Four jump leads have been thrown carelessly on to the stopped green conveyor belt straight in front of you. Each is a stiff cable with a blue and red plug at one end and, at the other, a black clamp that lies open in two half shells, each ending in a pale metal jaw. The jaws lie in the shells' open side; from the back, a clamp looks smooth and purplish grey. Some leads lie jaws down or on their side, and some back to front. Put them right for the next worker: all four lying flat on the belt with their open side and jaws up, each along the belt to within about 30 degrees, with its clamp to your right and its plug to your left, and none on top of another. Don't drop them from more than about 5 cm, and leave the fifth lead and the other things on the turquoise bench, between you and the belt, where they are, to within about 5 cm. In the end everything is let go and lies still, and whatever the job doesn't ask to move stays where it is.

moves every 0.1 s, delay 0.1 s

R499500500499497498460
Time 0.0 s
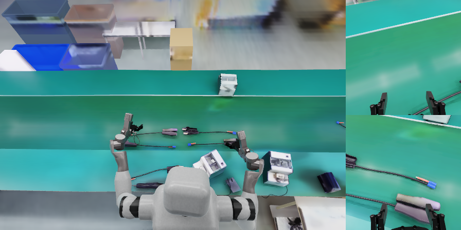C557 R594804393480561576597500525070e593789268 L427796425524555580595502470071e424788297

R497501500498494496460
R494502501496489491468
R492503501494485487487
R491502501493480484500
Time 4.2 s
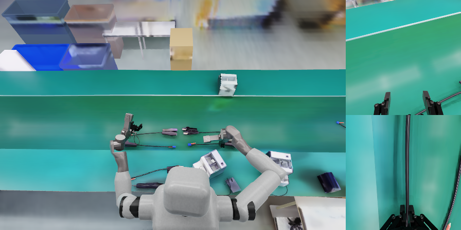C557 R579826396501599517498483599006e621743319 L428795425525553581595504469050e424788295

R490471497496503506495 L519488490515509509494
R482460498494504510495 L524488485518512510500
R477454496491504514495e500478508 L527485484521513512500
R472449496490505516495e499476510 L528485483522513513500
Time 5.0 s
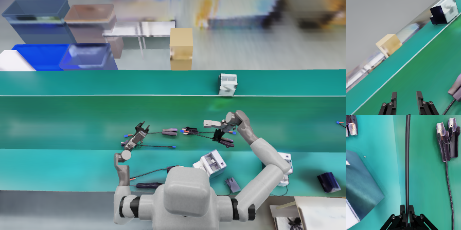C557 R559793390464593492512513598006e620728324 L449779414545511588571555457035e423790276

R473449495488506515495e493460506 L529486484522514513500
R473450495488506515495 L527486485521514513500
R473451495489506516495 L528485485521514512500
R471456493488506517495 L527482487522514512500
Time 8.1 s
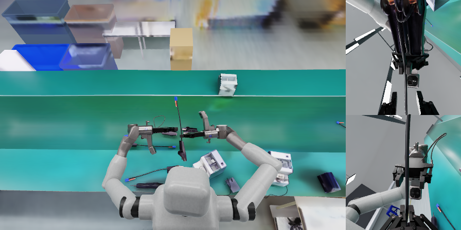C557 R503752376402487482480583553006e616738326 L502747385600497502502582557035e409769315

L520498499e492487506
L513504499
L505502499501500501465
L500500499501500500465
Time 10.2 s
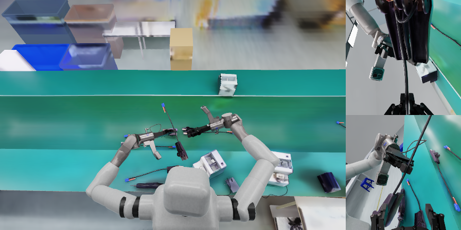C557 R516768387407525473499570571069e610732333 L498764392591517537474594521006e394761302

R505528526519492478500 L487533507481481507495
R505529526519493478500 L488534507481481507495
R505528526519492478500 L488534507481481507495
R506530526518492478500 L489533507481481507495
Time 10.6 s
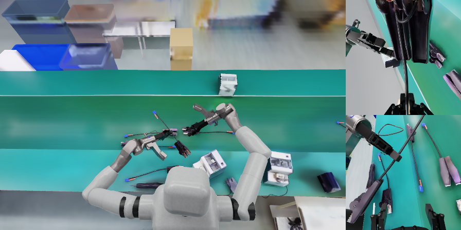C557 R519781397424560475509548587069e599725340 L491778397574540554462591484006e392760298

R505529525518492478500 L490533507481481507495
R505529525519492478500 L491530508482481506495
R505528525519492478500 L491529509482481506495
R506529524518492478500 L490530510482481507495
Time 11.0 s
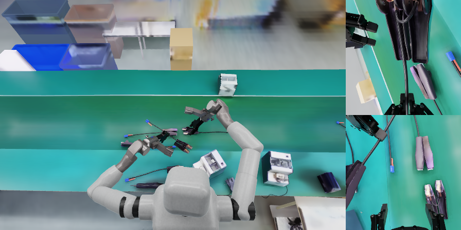C557 R523794408451586488510519598069e589720344 L485793400551564558463577448006e396764303

R505530524518491478500 L490530511482481507495
R504526521516492480500 L490530511481480506495
R503522517513494483500 L490530511482480506495
R503515512509496488500 L490530511483482507495
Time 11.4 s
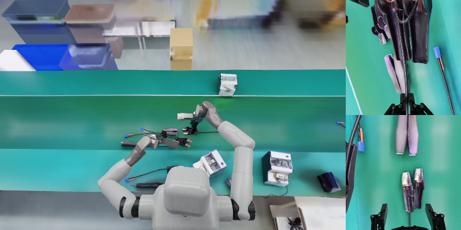C557 R526805418479598507502493600069e580718347 L480807404526583549475555420006e406767314

R501511506506497492500 L490532510483482507495e521486536
R502506503503499496500 L492530509487486505495e515484529
R500503499 L491527508491490505495
L495523505494494503495
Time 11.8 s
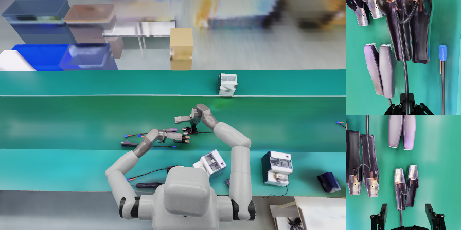C557 R526808421488598514498486599069e576718347 L476820408509594534492534406006e414764325

L499519502497498501495
L500512501e497491505
L500508499e494488506
L496501502501500502515
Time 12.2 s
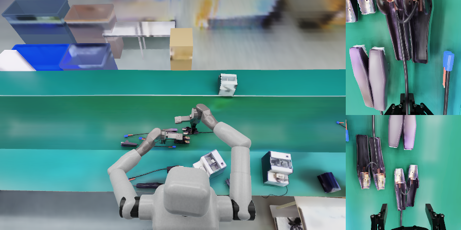C557 R526809421489598514498486599069e576718347 L476827408507595530495530405006e416763327

L497498502501499501515
L499499501500500500512
Le497493503
Le497494503
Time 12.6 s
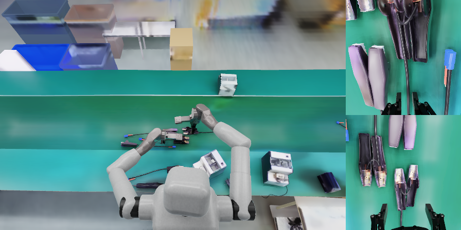C557 R526809421489598514498486599069e576718347 L476827408507595530494530405019e416762328

L497499502
hold
hold
hold
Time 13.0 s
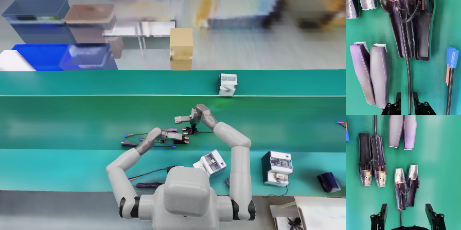C557 R526809421489598514498486599069e576718347 L475827409506595530494531405020e415761329

hold
hold
hold
hold
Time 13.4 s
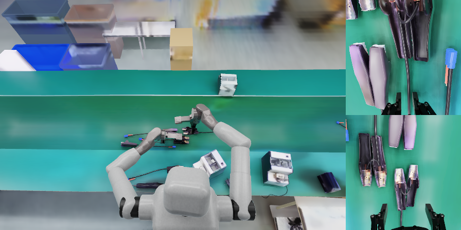C557 R526809421489598514498486599069e576719347 L475827408506595530494530405020e415760329

hold
R500506502 L500496498
R499512503 L500492497
R498522504 L500481494
R497529506 L499473491e486478505
R497532505 L499469492e485473506
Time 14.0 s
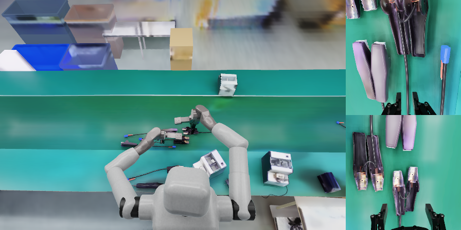C557 R526815422489598514498486599069e573723348 L475823406507595529495530405020e413758329

R497532505 L497469494
R498523503 L499478494
R499514501 L501487496
R499504501500500500460 L501495498e496485504
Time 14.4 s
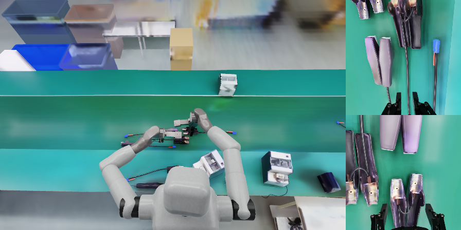C557 R525825424489598514498486599069e567731348 L474812404506595530495531405020e409750330

R500500500500500500460 L501499499e496483505
R500498500500500500460e503504500 L497499501
R501499500500500500460e503504499
R499500499499500502460
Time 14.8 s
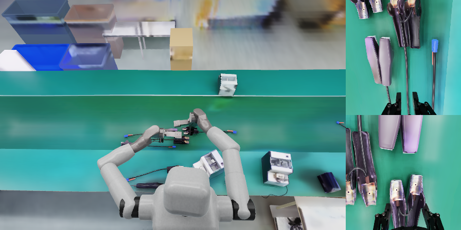C557 R525826424490598514497486599057e566732347 L474812403506595530495530405020e407746331

R500499500499500501460
hold
hold
hold
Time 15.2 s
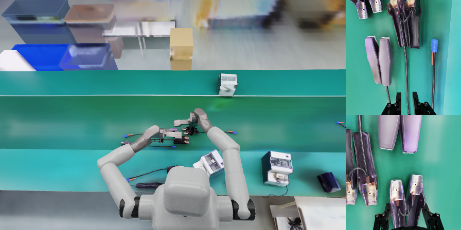C557 R525826424489598513498486599057e566733347 L474812403506595530494530405020e407746331

hold
R500496500 L495495501501500499500
R500492500 L489491502502500498500
R505486501502495498490 L476483504504501495500
R511483502503490497490 L468477504506502493500
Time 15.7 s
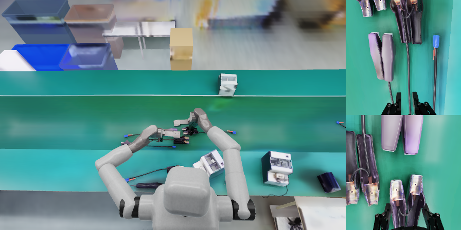C557 R524824424489599513495486599057e568731347 L471809404509594532494533406020e404745328

R519481502504483496490 L456470505508502491500e462483462
R525481501505478495490 L451465505508503490500e463480457
R529483501505475493490 L445462508509502491500
R530485502506473493490 L448463507509501491500
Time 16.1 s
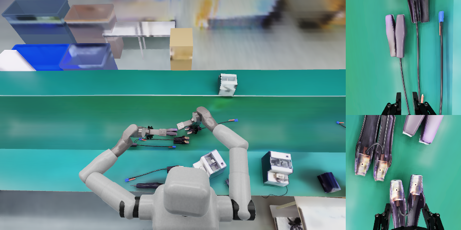C557 R531817423491598516467482593057e576724347 L455796406524588541495543410020e390739314

R530485502506472493490e527486495 L455471504507501493500
R531485501506472492490e527487494 L462477505506501494500
R528485500504472493490 L476486503504500496500
R529485500504472493490 L484493502502499498500
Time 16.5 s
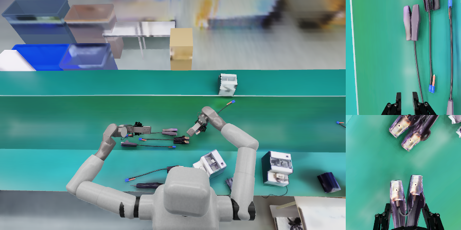C557 R543812423494598520429481568057e585718345 L439784409534581548497552415020e383734302

R531485502504473492490 L495498500
R531486501503472491490 L496500500
R530487501502472491490
R530489500502473491490e517496493
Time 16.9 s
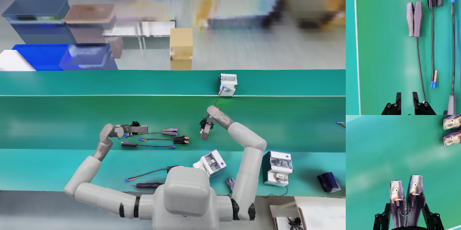C557 R554807423497597523405489531057e592712343 L437783409535580549498553415020e382733300

R530493501502473492490e518501493
R527496500501473494490
R528499498500472492490
R528500499499472492490
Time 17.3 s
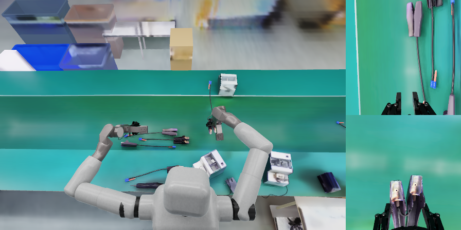C557 R566804423499597524401502488057e597711340 L437783409535580549498553415020e382733299

R528503499498473492490
R530505499498473491490
R532508498497472491490
R531508500497472492490
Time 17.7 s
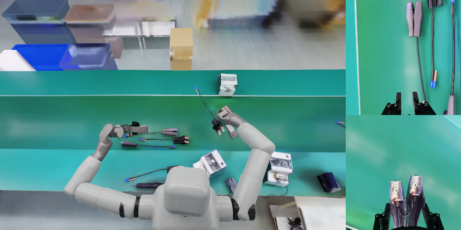C557 R576806422501598521416512447057e598710340 L437783409535580549498553415020e382733299

R531509500497472492490
R531509500497472491490e502507500
R531509500496472492490e504513501
R527512499494473495490
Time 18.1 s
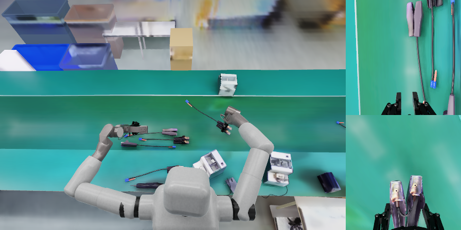C557 R588810422504598517449517416057e597710340 L437783409535580549498553415020e382733299

R530512499494473494490
R530512499495472493490
R527510498496476494490e502516501
R523509498496480495490e501517501
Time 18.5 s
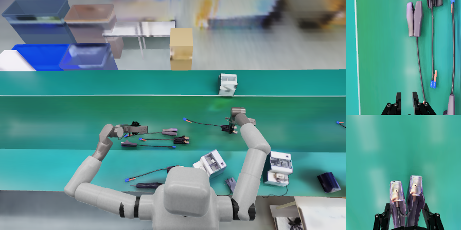C557 R599814421507599512489512401057e596715341 L437783409535580549498553415020e382733299

R513507499497487498490
R510504500498492498490
R504502500499496499490
R503501499
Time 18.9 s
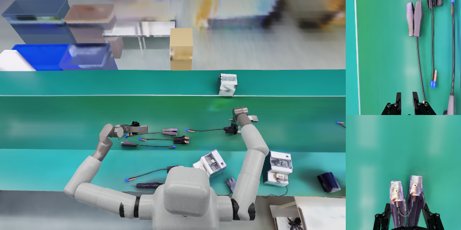C557 R604816421508599509507509401057e596719342 L437783409535580549498553415020e382733299

hold
hold
R502499500
R502499500
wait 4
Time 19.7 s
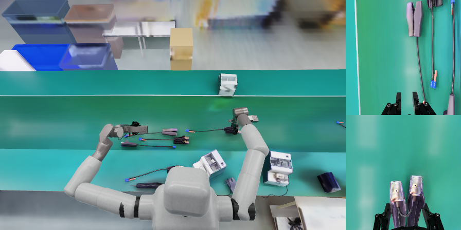C557 R605817420508599509507509401057e596719342 L437783409535580549498553415020e382733299

R500503501 L500505496498500502510
R500506501500502500490 L499510492497499504510
R499512500 L499522483493498509507
R497515499500502501490 L498531476490498512500
R497515499 L500538470489498515500
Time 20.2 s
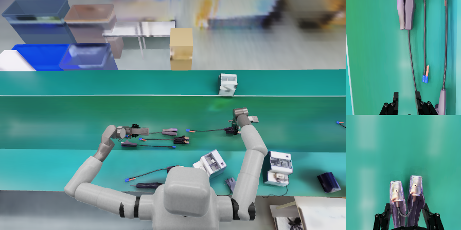C557 R606819421509599509505509401057e595721342 L434790404526586545497547412029e382733300

R497513500 L499542467488498517500
R496509500 L503537470489499514500
R496506500 L502529477491499511500
R497503500500500500514 L502517486495499507500
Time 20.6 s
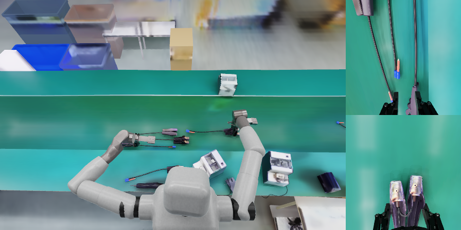C557 R606823420509599509504509400057e594725342 L432805393504595531492532405030e384735303

R497501500500500501514 L503509492497500503500
R497500500500500501512 L502503497
R497500500
R497500500
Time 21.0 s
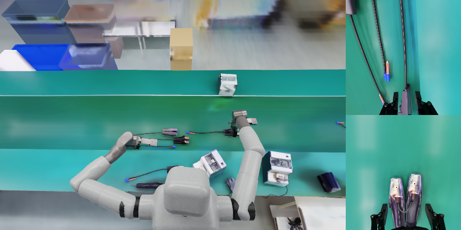C557 R606824420509599509504509400069e594725343 L433809390499596528491527404030e385736305

R498500500
hold
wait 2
R499496500 L500506501
R499492499 L499512503
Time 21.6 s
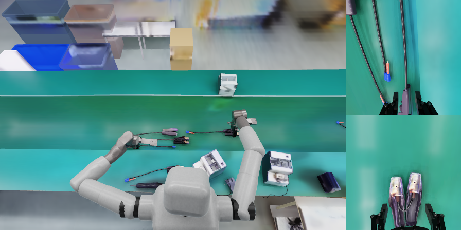C557 R605824420508599509504509400069e594724342 L433809390499596528491528404030e385737306

R499480498 L499523505
R500472497 L499531506
R500468498 L499533505
R500469498 L499532505
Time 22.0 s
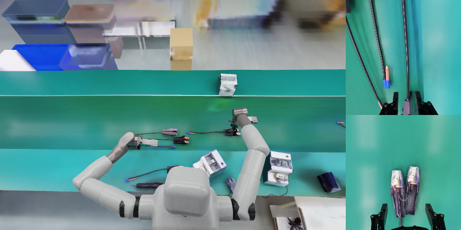C557 R603816420507599509504509400069e597718341 L433818393499596528491528404030e386739307

R501478498 L500523504
R502487499 L500515502
R502495498 L500506501500500501470e501497503
R502499499 L500501499500500501470e499495502
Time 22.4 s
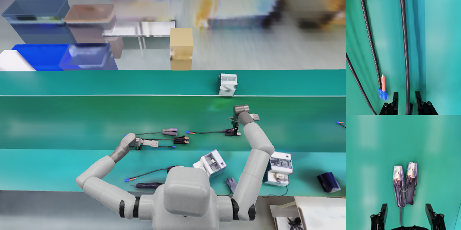C557 R603808419507599510504509401069e599712340 L432825394499596528491527404024e388742309

R503500499 L500498500500501500483
R503501499 L501498500500500499495
R503501499 L500499500500500500495
R503501499 L499499501501500500495
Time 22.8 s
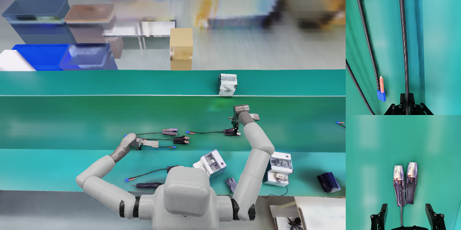C557 R603807419507599510504509401069e599712340 L433826394499596527490527404006e388741310

R502501499 L500499500
L500500500
hold
hold
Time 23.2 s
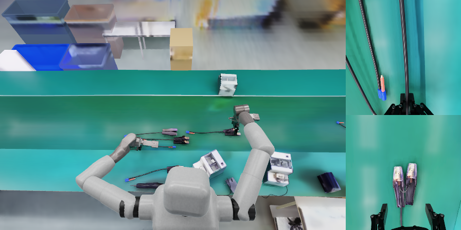C557 R603808419508599509504509400069e599712340 L433825394499596528490528404006e388741310

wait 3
R496498499500502502465 L500495500
R492496498501505505465 L500491500
R483490496503510511476 L507482501501503498495
R477485495504513515493 L513474502502505495495
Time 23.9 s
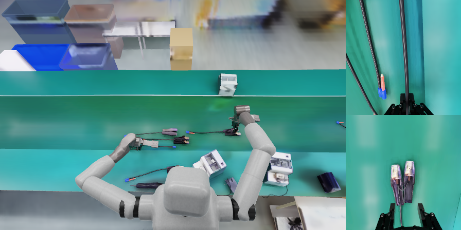C557 R601807418503599510498510400038e601711338 L433823394499596528489528404006e387740309

R472481493505516519500 L523466504504510491495
R467479492507518521500 L529462505506513489495
R466478490507519522500 L536462506507515486495
R466477490506519523500e539509466 L540463506508517485495
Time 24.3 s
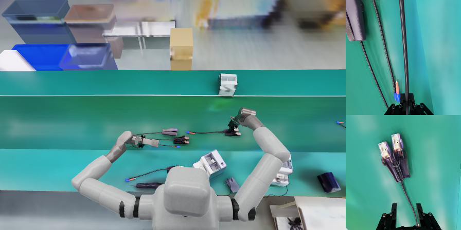C557 R590801415481596520470514406035e613708329 L444811394518593531479535409006e385738306

R467477490506519523500e537516465 L540464506508518485495
R465479489506519524500 L541464505508518484495
R465480488505518523500 L540464506508517484495
R467480488505518522500 L540465506507517484495
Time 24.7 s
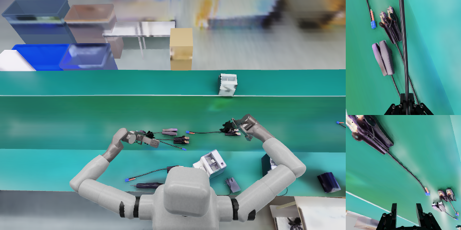C557 R576792412459583538441507420035e626712315 L462796395548582531466550421006e385737306

R467480487501519521500 L542465506507518484495
R467481485497519520500 L541464507508517484495
R466481486492517518500 L542465506508517484495
R467482486487516517500 L542465506508518484495
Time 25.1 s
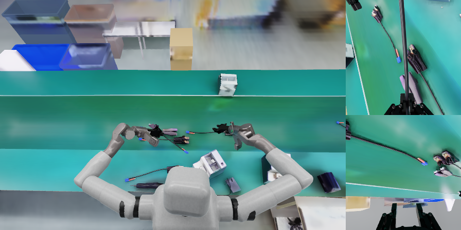C557 R563784408449569552421486441035e632717306 L480782396573564522461566436006e389739311

R467480488484515516500 L542464506507518484495
R466480488482514516500 L542464507507517484495e528517531
R465480489482514516500 L539468506507516485495e530517530
R466480488482514515500 L536471504506515486495
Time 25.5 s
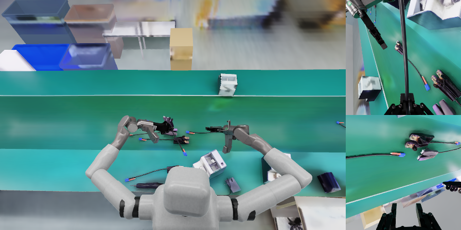C557 R550776403444568548417453469035e632718307 L497767397590543506464581454006e398744322

R466478489482512515500e495502509 L526480504504510491495
R465478489482510516500e494503510 L519484504503507494495
R465480488481505517500 L509492502502504497495
R466481488480500516500 L504497502
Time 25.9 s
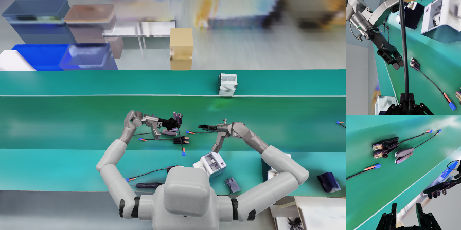C557 R536768398435565539429429500035e629718311 L507760398595531494469588463006e407747330

R468480490481494517500
R467480489482490518500
R468481490482488518500
R467481490482487518500
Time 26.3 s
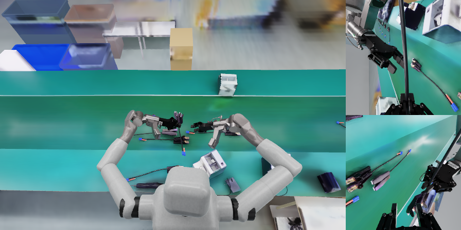C557 R523760393416553515450415517035e624718319 L507759398595531494469588464006e408747331

R472485492484489516500e476513526
R476490492486490513500e477515522 Le502505499
R482492494490493509500 Le502506499
R488495497495495506500
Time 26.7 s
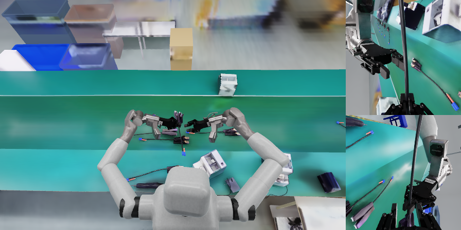C557 R512753390406533492466411529035e616721329 L507759398595531494469588465006e408748331

R494497498498497503500
R497500499
R499500499
R499499499
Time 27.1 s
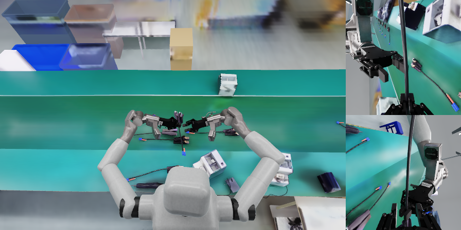C557 R510752390405529488468410531035e613722331 L507759398595531494469588464006e408748331

R499499498
R499499498
R495501498
R491502498
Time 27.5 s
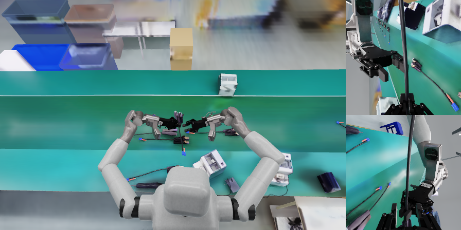C557 R510753389405529488468410531035e613723331 L507759398595531494469588464006e408748331

R484504497
R479506497
R481505496
R486503497e496512502
